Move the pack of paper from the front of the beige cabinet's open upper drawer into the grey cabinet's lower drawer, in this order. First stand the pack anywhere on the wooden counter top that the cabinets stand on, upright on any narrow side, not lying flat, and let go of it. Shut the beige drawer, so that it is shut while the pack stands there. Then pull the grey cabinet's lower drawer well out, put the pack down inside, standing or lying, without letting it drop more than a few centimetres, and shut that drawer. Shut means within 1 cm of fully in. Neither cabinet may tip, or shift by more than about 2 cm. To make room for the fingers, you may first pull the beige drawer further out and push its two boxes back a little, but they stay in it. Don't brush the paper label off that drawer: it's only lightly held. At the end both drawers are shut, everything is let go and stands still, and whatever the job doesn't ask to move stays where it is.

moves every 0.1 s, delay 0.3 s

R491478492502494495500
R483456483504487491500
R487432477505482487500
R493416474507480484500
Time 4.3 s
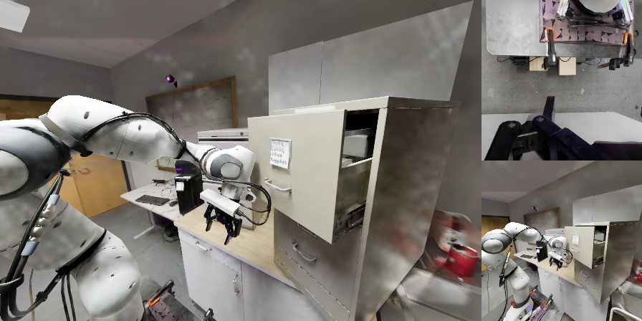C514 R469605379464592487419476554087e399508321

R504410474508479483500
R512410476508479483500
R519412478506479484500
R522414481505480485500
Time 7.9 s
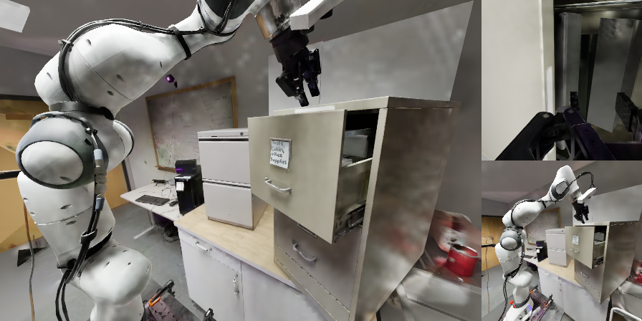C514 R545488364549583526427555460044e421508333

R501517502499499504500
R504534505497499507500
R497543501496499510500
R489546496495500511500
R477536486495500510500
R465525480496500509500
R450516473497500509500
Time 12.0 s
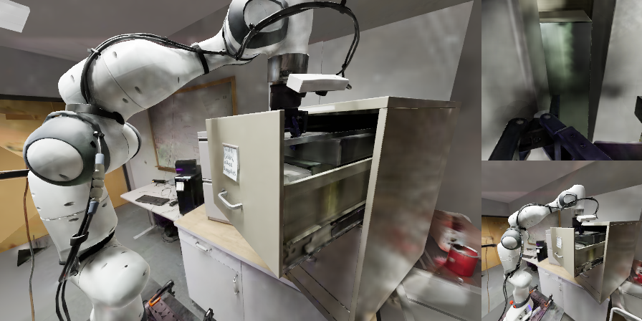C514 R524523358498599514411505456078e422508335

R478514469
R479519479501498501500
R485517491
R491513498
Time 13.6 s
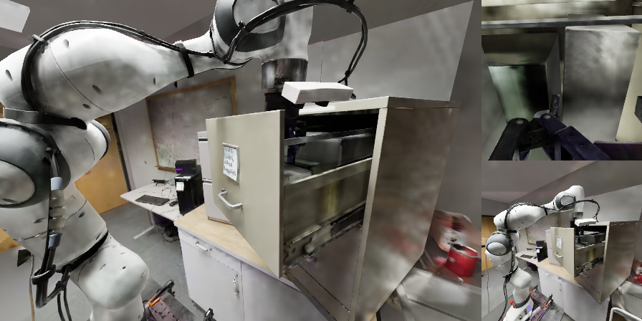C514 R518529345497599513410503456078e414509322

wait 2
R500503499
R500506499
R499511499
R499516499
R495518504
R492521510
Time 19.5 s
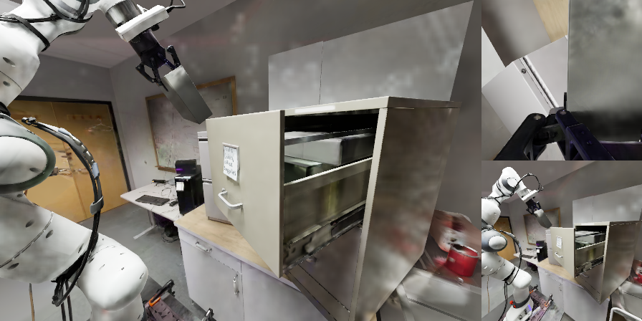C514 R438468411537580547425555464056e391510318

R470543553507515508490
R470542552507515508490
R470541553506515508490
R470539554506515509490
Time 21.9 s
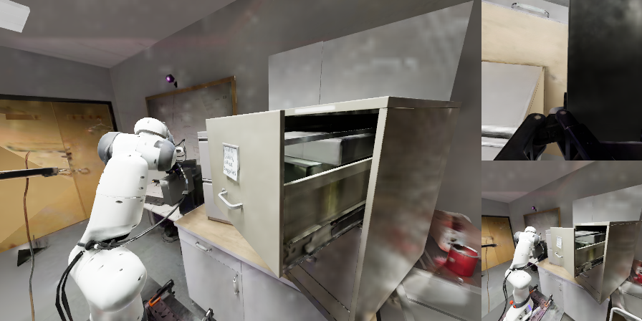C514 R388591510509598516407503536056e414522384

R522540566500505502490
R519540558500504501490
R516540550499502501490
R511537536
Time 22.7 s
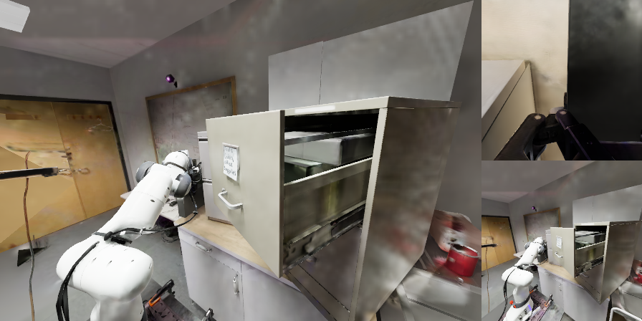C514 R398633536504600509410500544056e415556413

R503501511504499498490
R504495508503499497490
R505496505503499497490
R506501503502499497490
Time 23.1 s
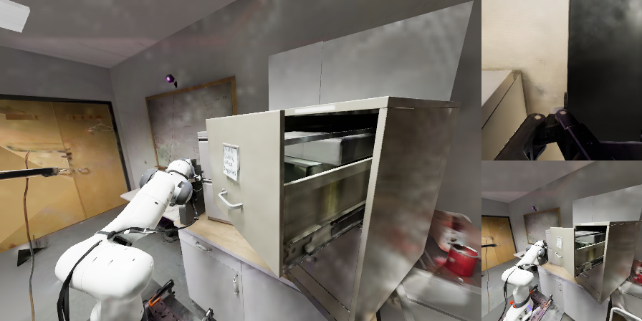C514 R398649538503600508410499544056e414565416

R506507502502499497490
R507506502502499497490
R507505502502499497490
R507505502502499497490
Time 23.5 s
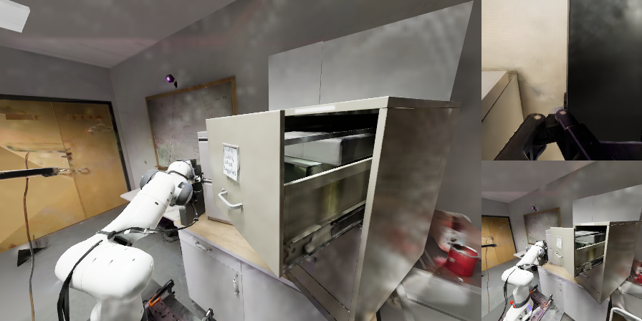C514 R398650539503600509410498544056e414565416

R507505501502499497490
R507505501501499497490
R507505501
R507505501
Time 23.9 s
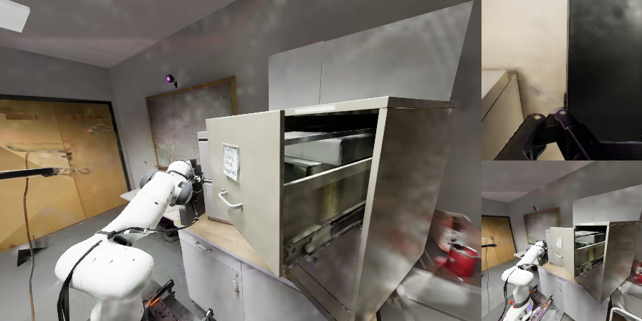C514 R398650539503599510410498544056e414565416

R507505501
R507505501501499497532
R507504501501499497532
R507504501501499497532
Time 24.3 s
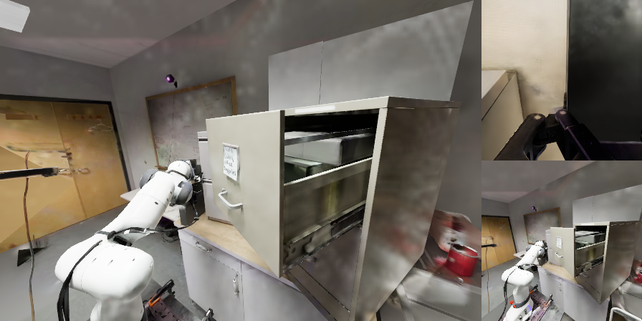C514 R398650539503599510410498544056e414565416

R509503498500500497524
R503475494499500498514
R496447491499499498505
R493423479498498497500
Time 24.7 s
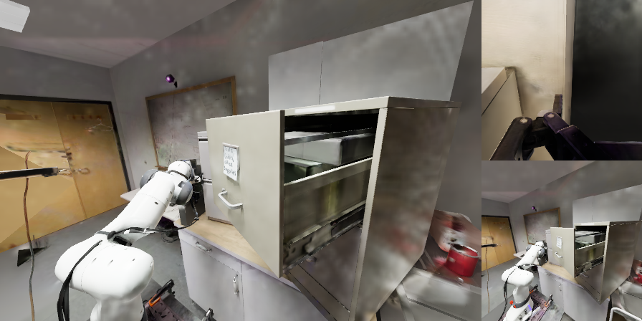C514 R399651540504599512410498544078e415564416

R491410464496497497500
R494417440493494495500
R500428420492491493500
R507441405490489491500
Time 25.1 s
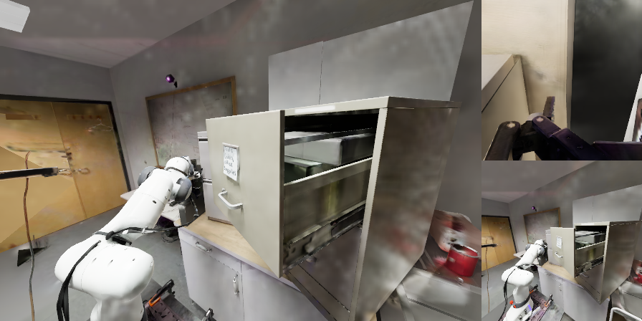C514 R399639540506599514410499544088e414558413

R512448396490488490500
R515450391489488489500
R515450390490488489500
R517450390491488489500
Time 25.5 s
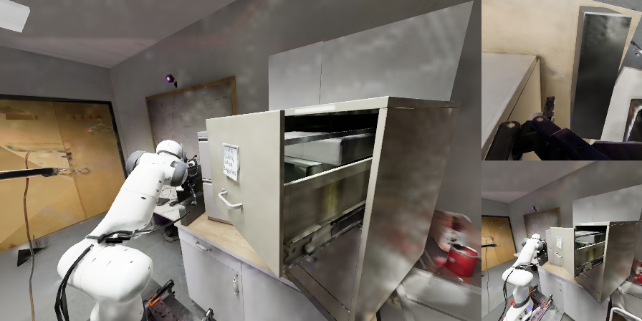C514 R397616526510599513407505537088e415538401

R518449391491488490500
R521449392492488490500
R523449394493488491500
R526449397494489492500
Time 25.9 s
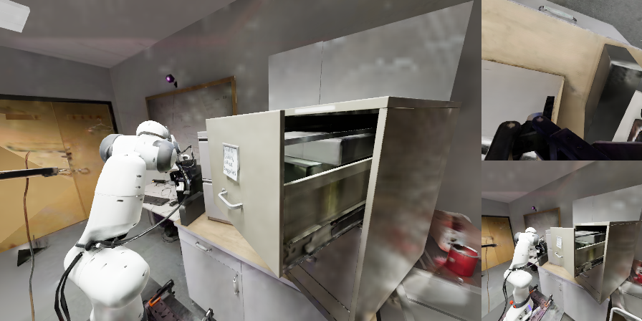C514 R400600502518598508405515526088e412519380

R528450398495489493500
R531450401495489494500
R531451403496489495500
R530452405496489497500
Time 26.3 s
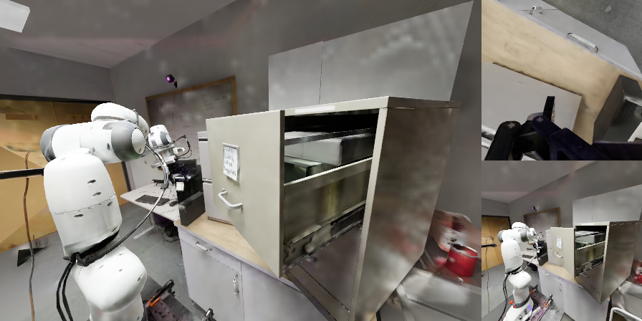C514 R406585476524597505404523514088e401509355

R527453406497489498500
R525454408497489498500
R523455410497488499500
R522456412497488499500
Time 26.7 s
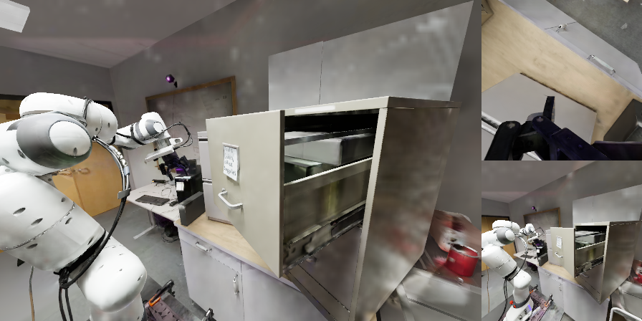C514 R417569451529595504404529505088e388509330

R522456413496488499500
R523456415496488499500
R524456416496488498500
R524455418496487498500
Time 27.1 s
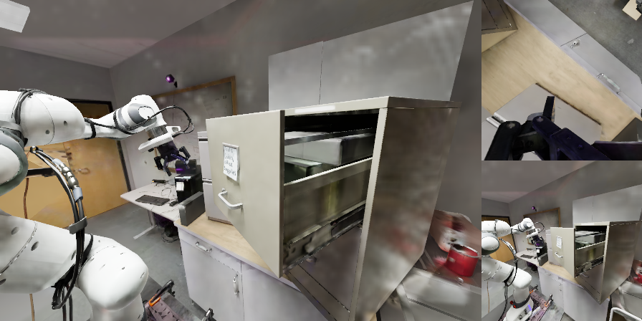C514 R427554426531595506405531497088e382515310

R524455419496487498500
R525454422496488497500
R527452424497488496500
R536460435498489492500
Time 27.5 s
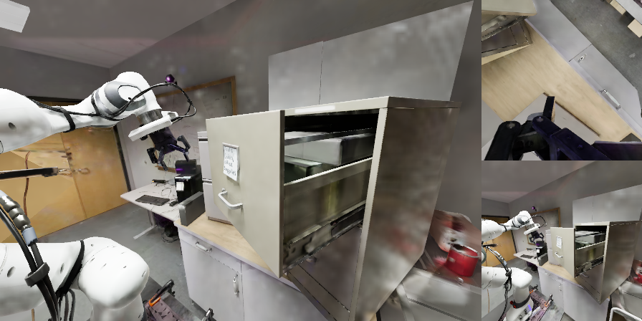C514 R436540402533594507407533487088e379523295

R543467444500490488500
R551481460503491483500
R556491472505492480500
R547499490504493484500
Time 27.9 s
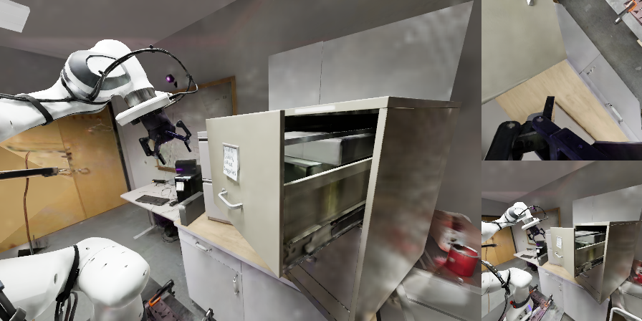C514 R447528380538592510410539480088e379531286

R536504502502495489500
R523504510500496494500
R517501513499496497500
R515499513498497498500
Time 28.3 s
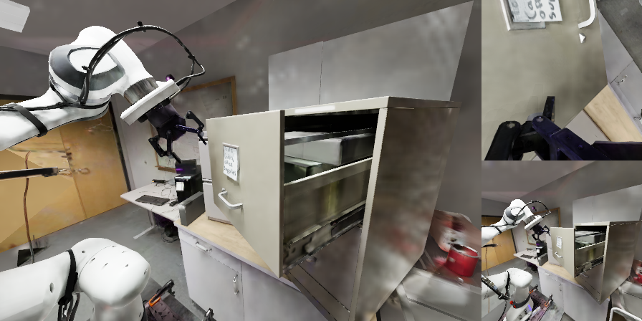C514 R464524370552584516419554479088e379538279

R519497515498497499500
R534497524499497497500
R549498532499498495500
R568499543500499491500
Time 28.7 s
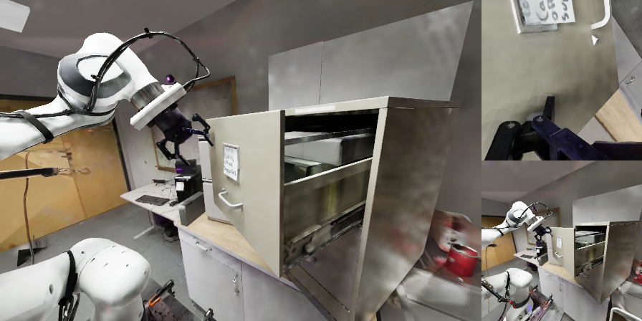C514 R468525371554582517420557479088e380538278

R582499551500500487500
R590500555501501485500
R593500557502503484500
R592500557502503483500
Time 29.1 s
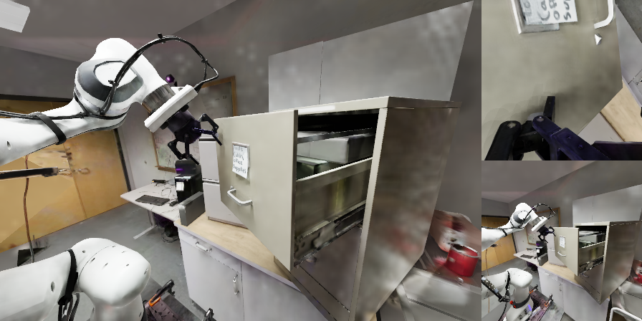C514 R476525376557580519423560479087e382536280

R590499556502504483500
R588499555502504483500
R587499554502504483500
R581498551501503486500
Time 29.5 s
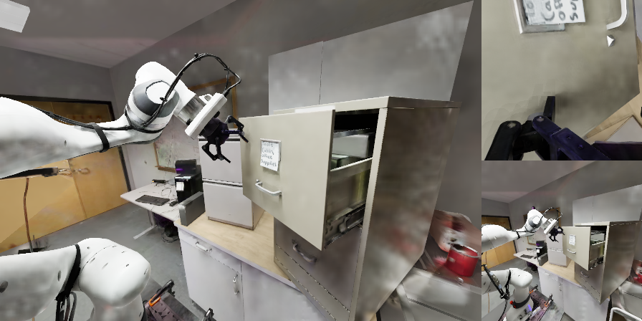C514 R500526388569569521433572483087e387527287

R576498548500503490500
R564497542499502494500
R555497537499502496500
R546497532498501498500
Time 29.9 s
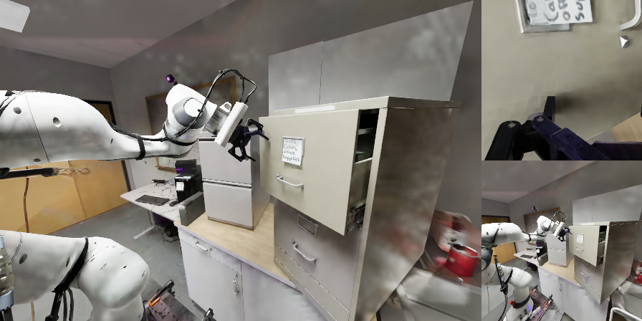C514 R520527399580557521445582488087e392518299

R538496528
R531496524
R526496521
R523496520
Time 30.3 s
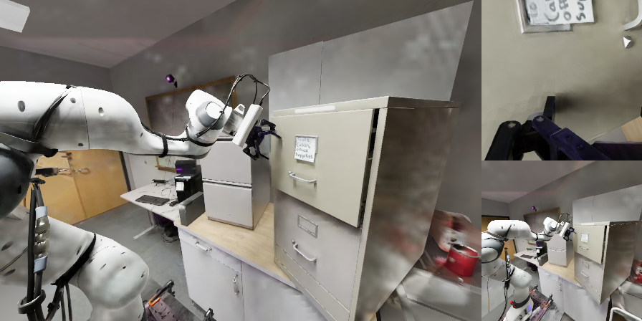C514 R533527406582554520447584489087e399512309

R522496519
R519497518
R517496516
R515497515
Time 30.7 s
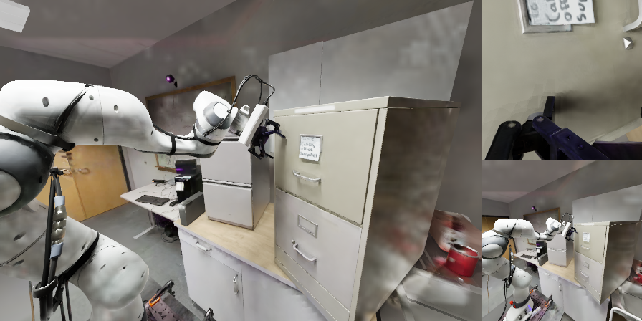C514 R537527408582554519448584489087e401510314

R513497514
R512497514
R512497514
R512497514
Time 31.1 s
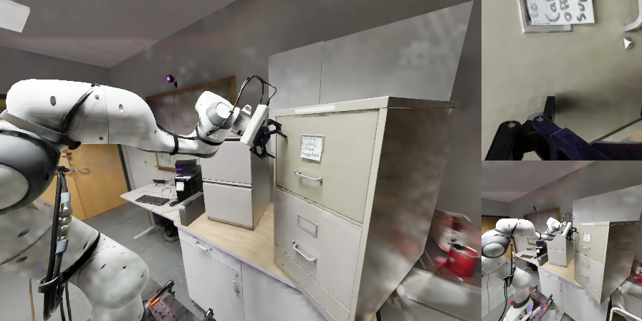C514 R538527409582554519448584489087e402510315

R512497514
R487506517499500501500
R461515520498500503500
R439528527498499504500
R424537528498499504500
R424544531498499503500
R429550534498499502500
R436554539498499502500
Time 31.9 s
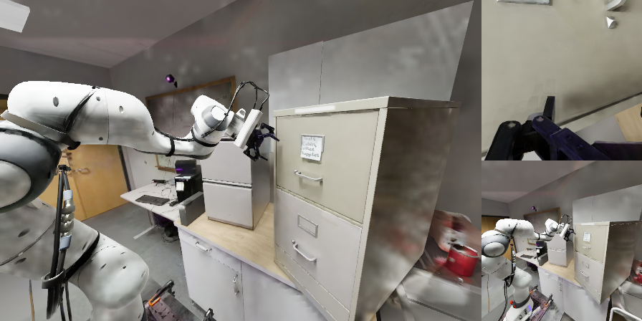C514 R529532416581556520446583488087e401510315

R442557544
R446557548498499501500
R449557552498499501500
R451558555498498501500
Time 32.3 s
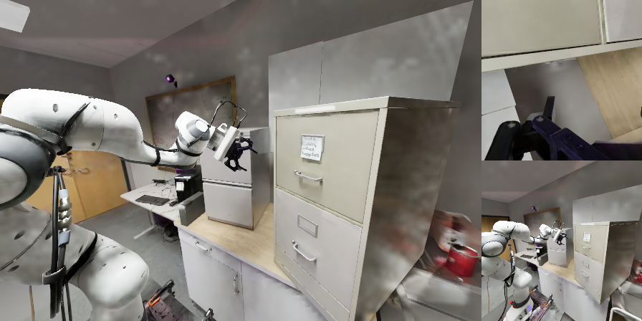C514 R511545427578558523444582486087e397511313

R452558558
R453558560498498500500
R453558561499498500500
R453558562499498500500
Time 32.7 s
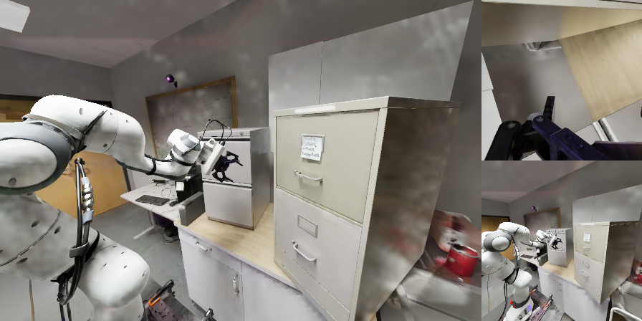C514 R492565443576560525443580483087e397509321

R453556564499498500500
R454554567500496499500
R454552569500494498500
R454548571503488495500
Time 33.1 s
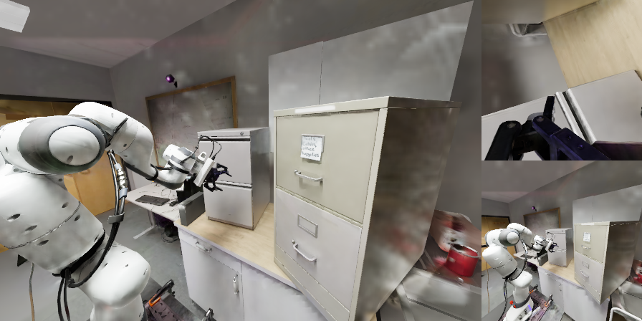C514 R476583459574561528442579480087e401507334

R453545573505483492500
R456538572508477490500
R457532569510472490500
R461525564511470489500
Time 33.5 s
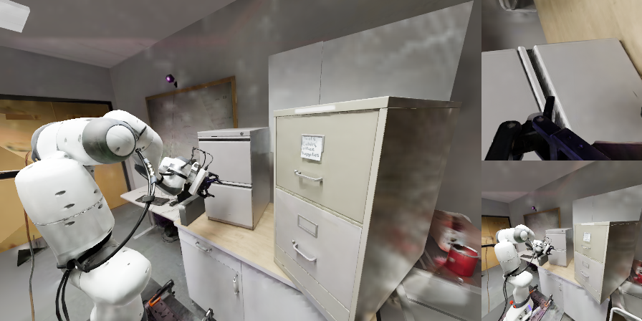C514 R461599476573559536447581476087e405507349

R464519559511469489500
R464515557511469489500
R462514557512468490500
R471509544509478494500
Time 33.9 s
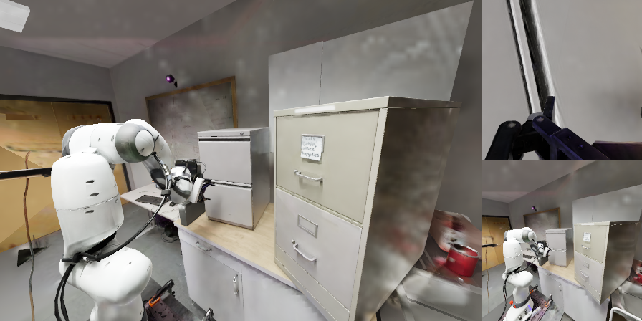C514 R450609493565546560465589470087e409510362

R481506532505487497500
R490500522503495499500
R493495517503498500500
R494494514503499500500
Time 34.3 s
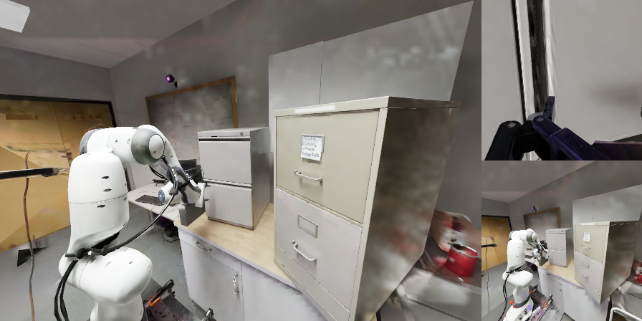C514 R442614504549534580483594471087e411513369

R494494513503499500500
R495496511
R498499508
R500501504
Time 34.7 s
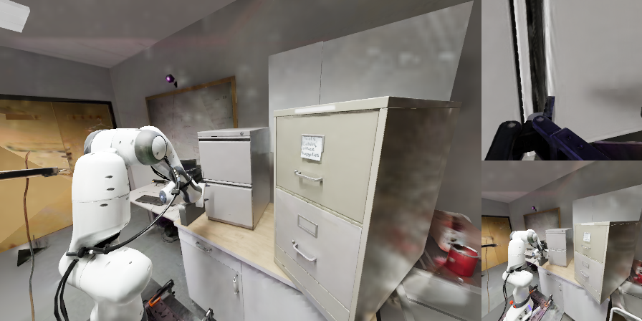C514 R440614507547533582484594471087e412514371

R501501502
hold
hold
hold
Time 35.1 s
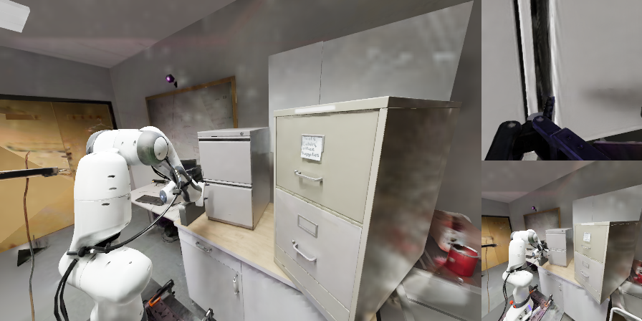C514 R439613509547531583484595473087e412514373

R500499498
R500499498
R500499498
R500499498
R500499498
R500499498
R500499498
R500499498
R500499498
R500499498
R500499498
R500499498
R503500505
R506500511
R508501517
R511503522
R512507525
R513511526
R512513526
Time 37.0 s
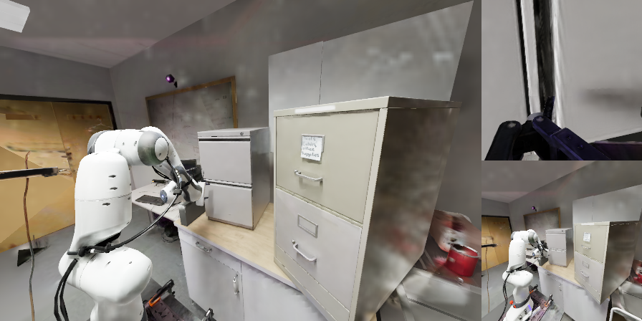C514 R440612510547530583484595474087e413515373

R512514525
R511514523
R510513520497499500500
R508512516497499500500
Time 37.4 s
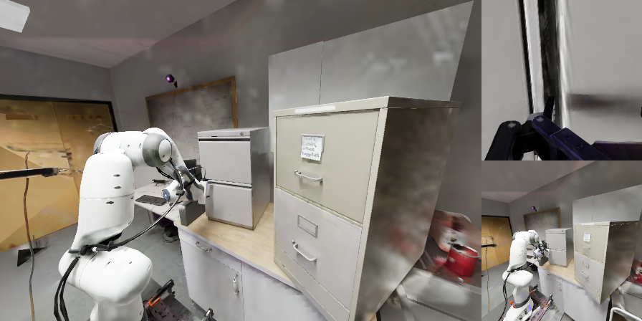C514 R442612515547529583484596475087e414517376

R507509513497499500500
R506507511497499500500
R506506510497499499500
R506506509497499499500
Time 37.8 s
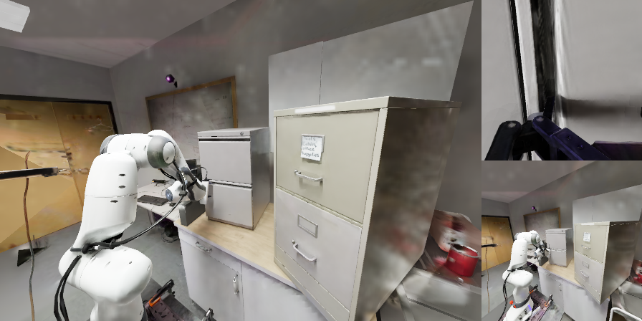C514 R443614518547529583484596475087e415518379

R506505509
R505505509
R504504507
R502503504
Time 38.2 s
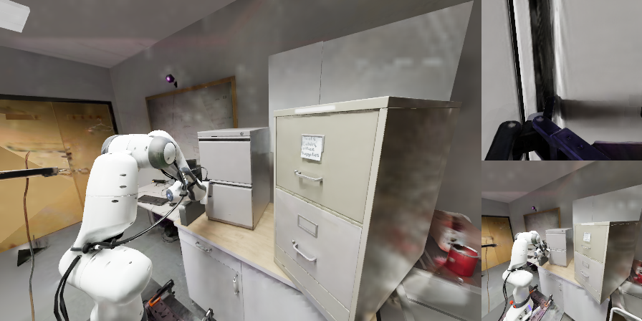C514 R444615519547530583485595475087e415519380

R501502503
R501502503
R500509500
R499516497498500501500
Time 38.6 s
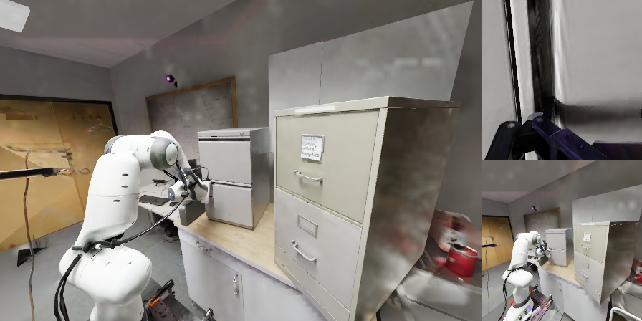C514 R445615520547531583485595473088e416520381

R498527495496500502500
R497536493495500504500
R496546490493500505500
R494556487491500506500
R489557476491500506500
R484558465491500506500
R477559447491500506500
R470559430491500506500
R463559411491500506500
R458559396490500506500
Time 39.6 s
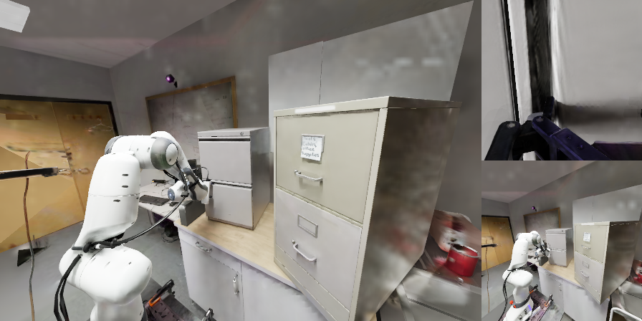C514 R445616520547531583485595473088e416519381

R455559388490500506500
R455559383489500506500
R455559381489500506500
R456559381489500506500
